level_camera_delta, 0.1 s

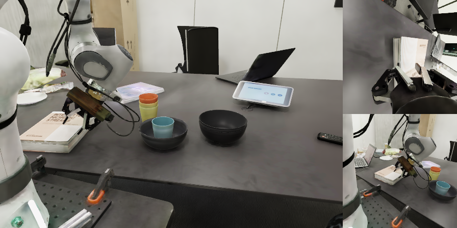R -357 404 823, -62 78 4, -78 -63 8, 59. Camera 459, 0 40 92, 100 0 0

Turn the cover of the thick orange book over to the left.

R484461502503500524491
